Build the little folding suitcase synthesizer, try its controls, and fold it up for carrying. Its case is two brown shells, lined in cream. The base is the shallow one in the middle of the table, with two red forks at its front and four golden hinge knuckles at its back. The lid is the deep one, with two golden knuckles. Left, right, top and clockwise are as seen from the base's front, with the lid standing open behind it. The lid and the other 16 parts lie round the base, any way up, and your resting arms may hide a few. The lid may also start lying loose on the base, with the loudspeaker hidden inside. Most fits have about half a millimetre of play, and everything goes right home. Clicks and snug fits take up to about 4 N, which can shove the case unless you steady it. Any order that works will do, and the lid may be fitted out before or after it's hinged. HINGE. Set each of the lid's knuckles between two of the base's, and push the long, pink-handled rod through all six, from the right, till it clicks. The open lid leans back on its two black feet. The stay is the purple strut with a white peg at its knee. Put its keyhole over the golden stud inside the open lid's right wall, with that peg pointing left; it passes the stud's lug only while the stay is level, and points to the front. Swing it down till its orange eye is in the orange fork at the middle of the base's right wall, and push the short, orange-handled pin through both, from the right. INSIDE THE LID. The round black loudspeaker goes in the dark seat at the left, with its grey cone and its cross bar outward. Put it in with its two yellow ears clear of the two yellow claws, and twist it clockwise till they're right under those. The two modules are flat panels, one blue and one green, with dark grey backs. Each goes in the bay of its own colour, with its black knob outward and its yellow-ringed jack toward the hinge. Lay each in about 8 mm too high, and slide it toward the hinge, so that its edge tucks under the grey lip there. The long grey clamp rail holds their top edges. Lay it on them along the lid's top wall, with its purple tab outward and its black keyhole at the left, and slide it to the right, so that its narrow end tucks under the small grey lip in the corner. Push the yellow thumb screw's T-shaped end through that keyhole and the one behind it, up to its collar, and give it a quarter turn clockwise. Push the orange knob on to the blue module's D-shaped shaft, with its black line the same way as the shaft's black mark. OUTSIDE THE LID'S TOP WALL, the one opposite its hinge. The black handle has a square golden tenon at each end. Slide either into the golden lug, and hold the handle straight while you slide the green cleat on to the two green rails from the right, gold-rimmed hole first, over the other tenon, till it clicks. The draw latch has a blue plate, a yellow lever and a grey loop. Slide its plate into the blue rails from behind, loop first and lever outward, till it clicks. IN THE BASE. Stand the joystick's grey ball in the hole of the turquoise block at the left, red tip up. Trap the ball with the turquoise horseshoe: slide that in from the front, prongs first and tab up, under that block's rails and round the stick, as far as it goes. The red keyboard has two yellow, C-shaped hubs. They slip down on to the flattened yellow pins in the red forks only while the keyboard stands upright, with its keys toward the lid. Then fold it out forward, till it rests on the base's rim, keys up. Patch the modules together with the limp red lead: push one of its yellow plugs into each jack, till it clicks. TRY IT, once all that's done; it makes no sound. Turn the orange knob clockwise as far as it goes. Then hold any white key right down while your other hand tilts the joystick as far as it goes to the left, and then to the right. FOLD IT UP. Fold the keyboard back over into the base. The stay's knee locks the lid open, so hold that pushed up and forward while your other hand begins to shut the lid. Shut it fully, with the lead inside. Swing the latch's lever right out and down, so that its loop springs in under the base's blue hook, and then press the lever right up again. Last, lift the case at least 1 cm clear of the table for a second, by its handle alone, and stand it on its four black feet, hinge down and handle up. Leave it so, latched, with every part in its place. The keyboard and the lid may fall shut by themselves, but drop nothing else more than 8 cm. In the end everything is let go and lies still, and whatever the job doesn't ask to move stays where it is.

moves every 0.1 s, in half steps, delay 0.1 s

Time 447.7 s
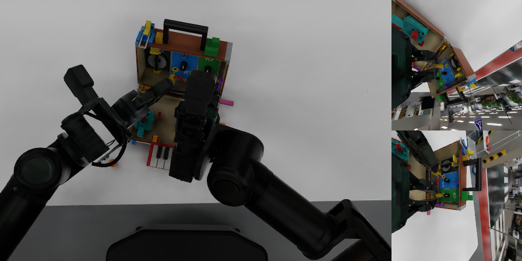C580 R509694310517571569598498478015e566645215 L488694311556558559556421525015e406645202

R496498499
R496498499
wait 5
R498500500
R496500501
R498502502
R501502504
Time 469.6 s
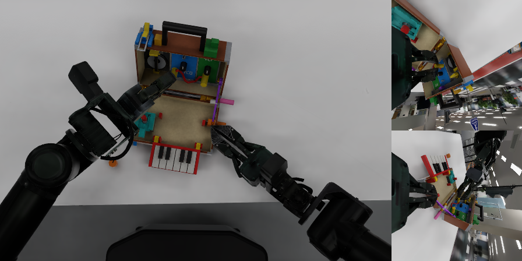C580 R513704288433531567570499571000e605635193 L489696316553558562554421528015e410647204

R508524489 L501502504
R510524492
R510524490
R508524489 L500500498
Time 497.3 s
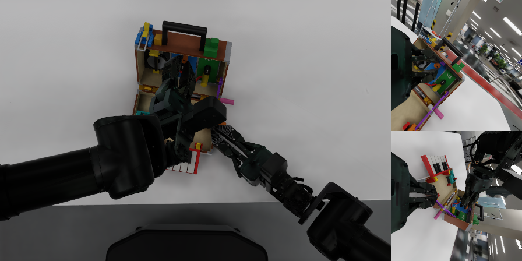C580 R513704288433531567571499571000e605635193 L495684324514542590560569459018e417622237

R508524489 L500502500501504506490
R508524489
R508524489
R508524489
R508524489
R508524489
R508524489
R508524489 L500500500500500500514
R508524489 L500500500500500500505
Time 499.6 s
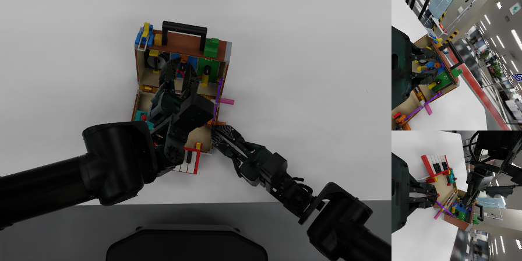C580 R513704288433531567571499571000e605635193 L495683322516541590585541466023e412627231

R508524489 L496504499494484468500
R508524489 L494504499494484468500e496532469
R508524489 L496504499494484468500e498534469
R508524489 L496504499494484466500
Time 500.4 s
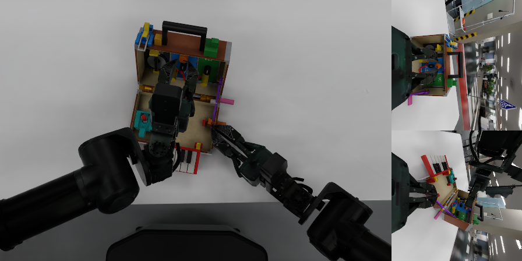C580 R513704288433531567571499571000e605635193 L495683322516540590599495485023e412637221

R508524489 L501506496492484466500
R508524489 L500504498494484468500
R508524489 L500504498494486468500
R508524489 L501506504495488475500
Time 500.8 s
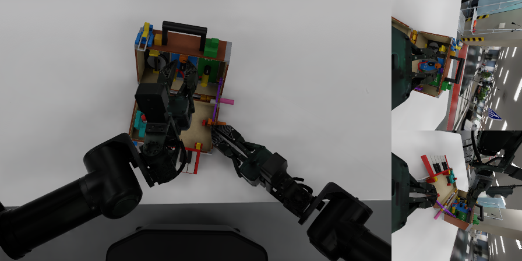C580 R513704288433531567571499571000e605635193 L495684322516541590597474495023e414641218

R508524489 L500508510496490481500
R508524489 L503504507498496489500
R508524489 L498502502500498498477
R508524489 L498500502500498500477e504508493
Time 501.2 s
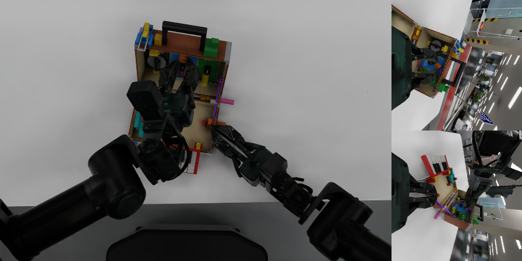C580 R513704288433531567571499571000e605635193 L495685323516541590593464500021e416643216

R508524489 L498502500500498498482
R508524489 L498502500500500498482
R508524489 L498502500500500500482
R508524489
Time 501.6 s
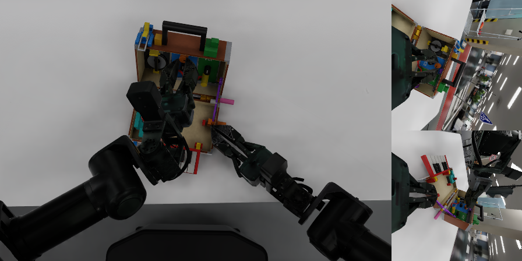C580 R513704288433531567571499571000e605635193 L495685323516540590593464500019e416644215

R508524489
R508524489
R508524489
R508524489
R508524489
R508524489
R508524489
R508524489 L500500500502506513490
R508524489 L500500500503512525490
R508524489 L500500500506514532490
R508524489 L500500500506516534490
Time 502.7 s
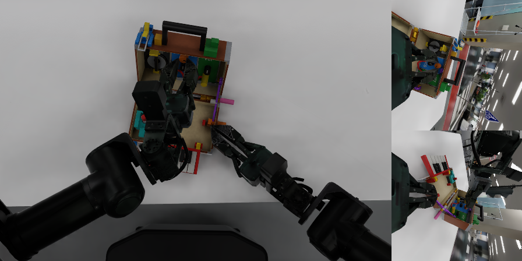C580 R513704288433531567571499571000e605635193 L495685323515540590597478494019e415642217

R508524489 L500500500506516532490
R508524489 L500498502506516532490
R508524489 L502500500506514532490
R508524489 L502500500506514534490
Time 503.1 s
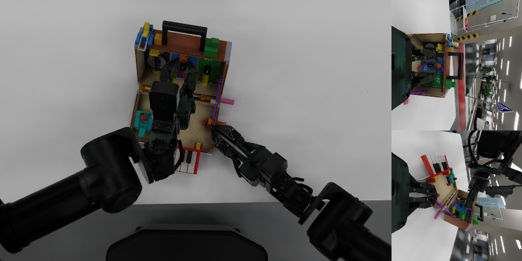C580 R513704288433531567571499571000e605635193 L495684323515540590598501483019e414637222

R508524489 L500500500504516533490
R508524489 L500500500504516531490
R508524489 L500500500506516532490e499486514
R508524489 L502500500506516532490
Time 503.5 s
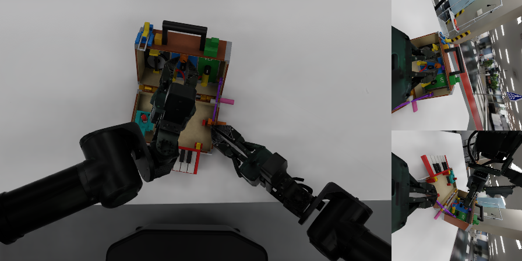C580 R513704288433531567571499571000e605635193 L495684323515541590593525473019e413633226

R508524489 L502500500504516531490
R508524489 L500500500504516531490
R508524489 L500500500506516532490
R508524489 L500500500500500500490
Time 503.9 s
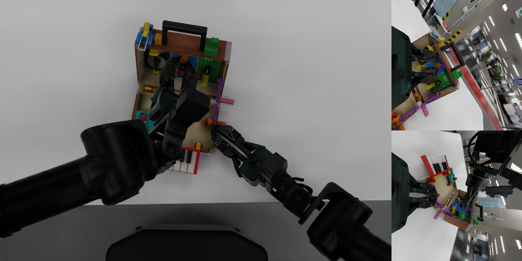C580 R513704288433531567571499571000e605635193 L495684323516541590582546465019e413630229

R508524489 L500500500500500500490
R508524489 L500500500501504506490
R508524489
R508524489
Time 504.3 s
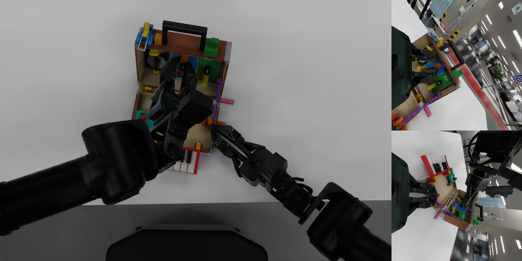C580 R513704288433531567571499571000e605635193 L495684323516541590582545465019e414630229

R508524489
R508524489
R508524489 L500500500500500500514
R508524489 L500500500500500500505
R508524489
R508524489
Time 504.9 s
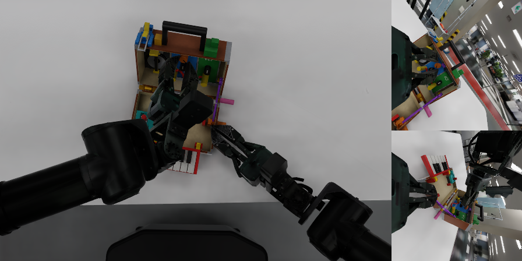C580 R513704288433531567571499571000e605635193 L495684323516541590581546464024e413629229

R508524489
R508524489
R506494491498500500500 L497488475
R505464493500500502500 L492476449
R503462496 L498482457
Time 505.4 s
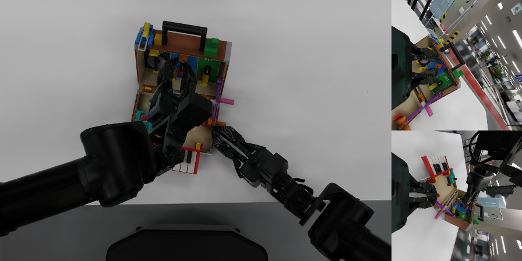C580 R514703287433531567571499571000e607634192 L494683320515541590582546465024e411629229

R502450488500496498500 L492496466492510500500
R511442474498492491500 L478502465485518501500
R510448480499494494500 L476496477491514502500
R490472480494488487500 L480498480489518504507
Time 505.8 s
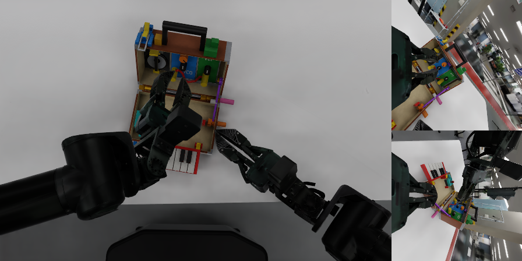C580 R515692284432534565568498573000e613626192 L490682313522547585578544455024e402624226

R475494473488480477500 L481508474481526504507
R469486473489478475500 L465506481480526506509
R469486473489478475500 L467506481481526504506
R467488471489476475500 L467506479481526504507
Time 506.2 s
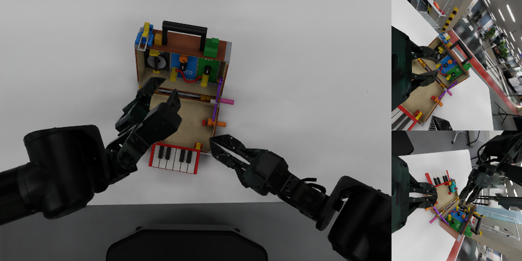C580 R511693278431551552558495581000e615621195 L487684308535559573567538436031e394617225

R469488473489476475500 L465506481480524506505
R465486473489476475500 L467506481480526506500
R464486475489478475500 L469506482481526504500
R464488475489478475500e460508559 L465510483480524506500e482478490
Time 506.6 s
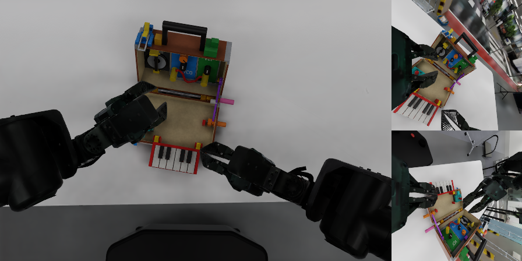C580 R506693271436569535543494590000e612619204 L481687302546570554551529419037e388609223

R464488475489476475500e453508564 L467508483481524504500
R464488477489476475500 L467508483481524504505
R464488477489476475500 L464508487483524505505
R476510485491484482500 L472508488485522505500
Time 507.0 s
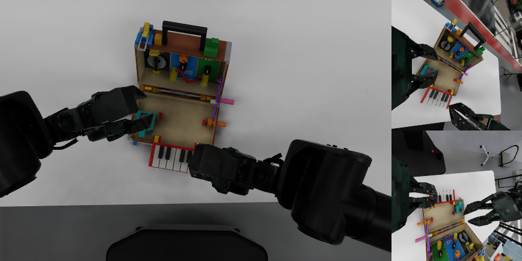C580 R499692264448584514524498597000e602620218 L474689296553580530530515406040e385605222

R485522495496490489500 L477506491487516504500
R495532493496494491500 L485504493489512502500
R493524495497494493500 L491504494494510501500
R498516498497496495500 L495502497496506501500
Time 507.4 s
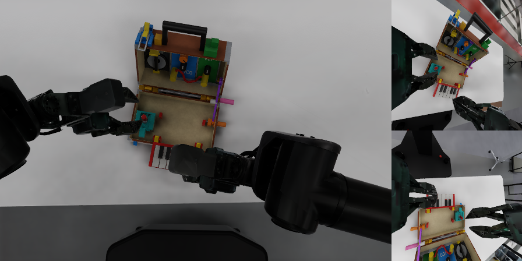C580 R496696263452587509518499598000e596620224 L471690294553582519521508403041e385603223

R500506498 L493504496496508501500
L493504495494510501500
L491504494491510502500
L491502494493510503500
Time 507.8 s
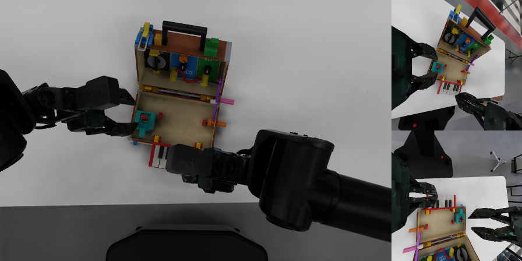C580 R496698262453588508517500599000e595620225 L468691293553584511515504401041e386602224

L493502495494510501500
L495504495496508501500
hold
hold
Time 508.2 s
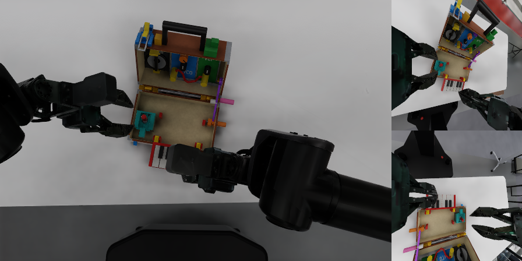C580 R496698262453588508517500599000e595620225 L467692291553585505509500400041e387602225

hold
hold
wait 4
R500508502 L508512502500500500495
R500514502 L514520501500498502495
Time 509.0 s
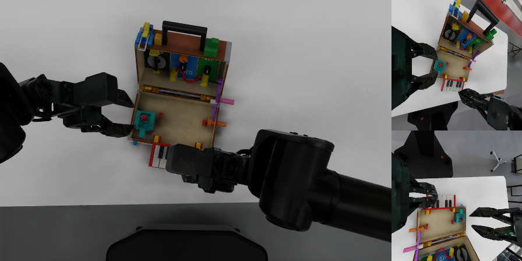C580 R496698263453588508517500599000e595620225 L467692292553585505509500400041e387602225

R500512500 L513520498
R500510498 L509518496
R500508498 L506518499
R500508498 L509518498
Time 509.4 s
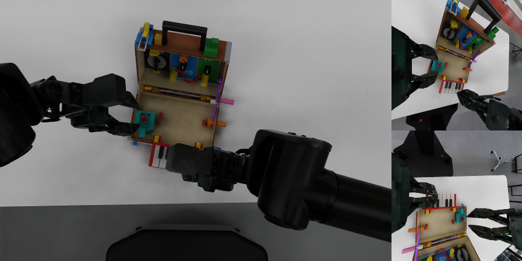C580 R496700263453588508517500599000e594620225 L470695292552585505510500400037e389603227

R500506498 L507514497
R500504498 L507514497
L506516499
L508516500
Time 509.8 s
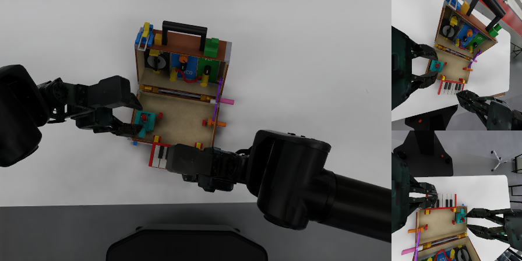C580 R496700263453588508517500599000e594620225 L471698292552585505510500400037e390605228

L504510499500500500463
L500506498500500500463
L498504498500500500473
L498504498500500502488
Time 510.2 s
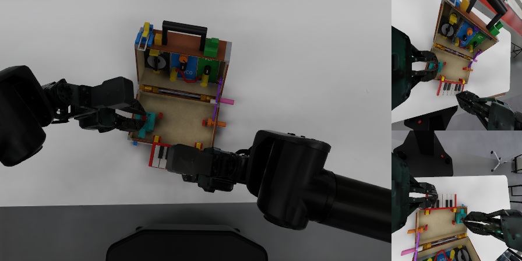C580 R496701263453588508517500599000e594621225 L472699292552585505509500400012e391605228

L498502498500500502488
L498502498500500500488
hold
hold
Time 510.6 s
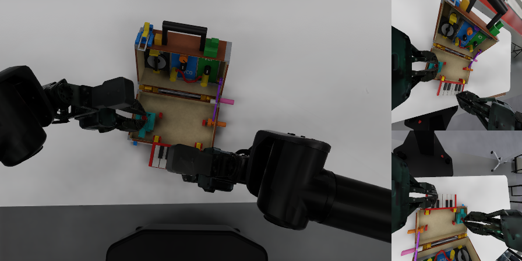C580 R496701263453588508517500599000e594621225 L472699292552585505509500400012e391605228

hold
hold
hold
R500504500
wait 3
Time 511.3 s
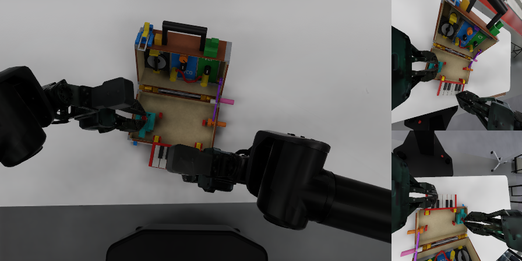C580 R496701263453588508517500599000e594621225 L472699292552585505509501400012e391605228

R500508500
R500510500
R502508500
R504504501
R504502501
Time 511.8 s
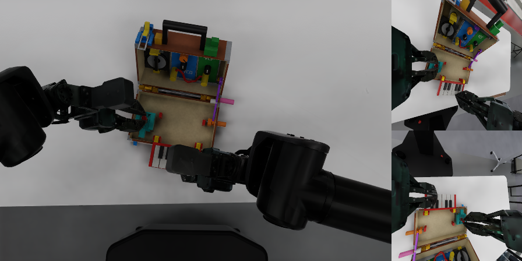C580 R495701263452588508517500599000e594621225 L472699292552585505509501400012e391605228

R504502501
R506502501
R506502501
R504502501
R504500501
R504500501
R504502501
R504502501
R504502501
R504504501
R504504501
R504504501
R504504501
R504504501 L496500501497500485490
R504504501 L492500500494500470490
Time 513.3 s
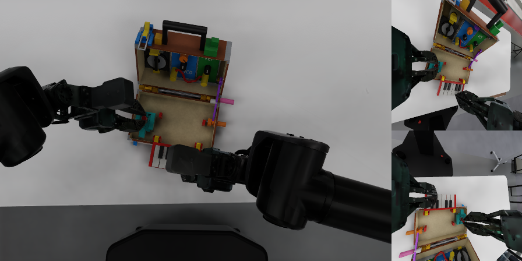C580 R496701263453588508517500599000e594621225 L472699292554584505509500400012e391606228

R504502501 L489504502493498464490
R504502501 L489506502493498464490
R504502501 L487506502493498464490
R504502501 L489508502493498464490
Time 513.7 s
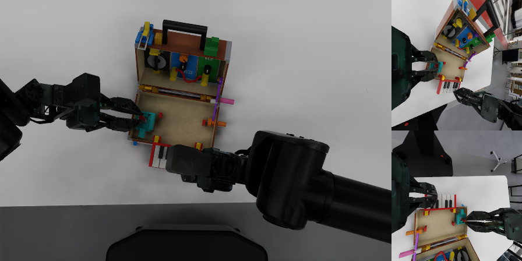C580 R496701263453588508517500599000e594621225 L470699292576565501508492401012e391613223

R504502501 L489508502493498464490
R502502500 L491510502494498466490
R502502500 L493508505498498481490
R504502501 L495508505
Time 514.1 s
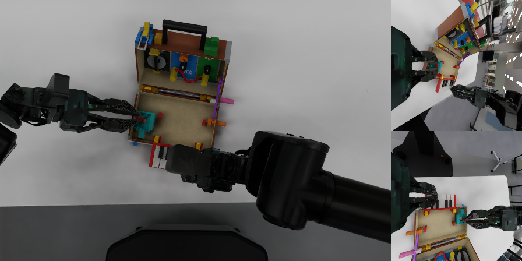C580 R496701263453588508517500599000e594621225 L469699292588547499506487401012e395621223

L495506503
R502500500 L495506503
L495506503
R504500501 L495506503
L495506503
L495506503
L495506503
R502502500 L495506503
L499504504503498517490
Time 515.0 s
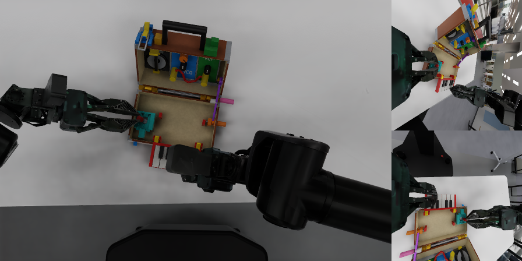C580 R496701263453588508517500599000e594621225 L469699292589546499505487401012e395622223

L502502502504498531490
L504500501505500538490
L504500501507502538490
L504500501507502538490
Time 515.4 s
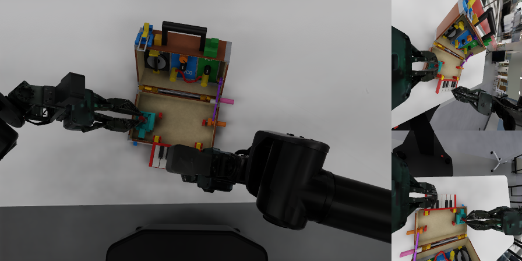C580 R496701263453588508517500599000e594621225 L470699292578563501508491401012e391614223

R502500500 L504500501507500538490
L504500501507500536490
L504500501507500536490
L506500501507500538490
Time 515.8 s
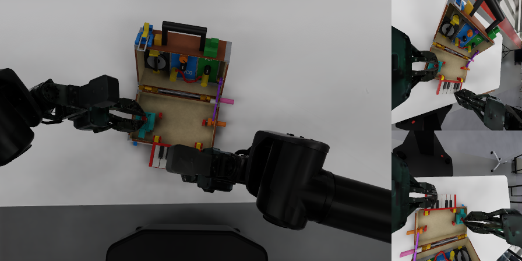C580 R496701263453588508517500599000e594621225 L472699292557582504510498400012e391607227

L506500501507500538490
L506502501507502536490e538492534
L506502501507502536490e546496538
L506502501507500536490
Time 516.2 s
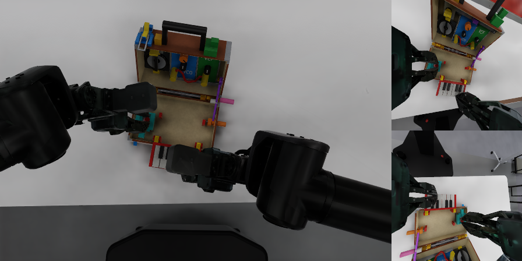C580 R496701263453588508517500599000e594621225 L474699291533594508509505401012e399604235

L506502501507500536490
L506502501507500536490
L508504502507500536490
R502502500 L508502502504502521490
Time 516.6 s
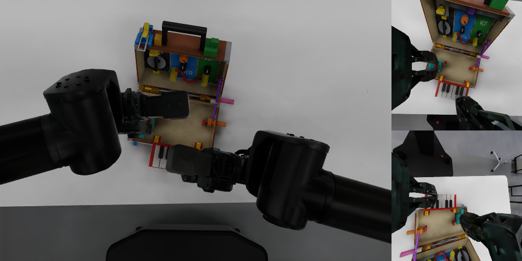C580 R496701263453588508517500599000e594621225 L475700291508599512508512401012e410603242

L506502501503502507490
L505502503
R500500500 L505502503
L505502503
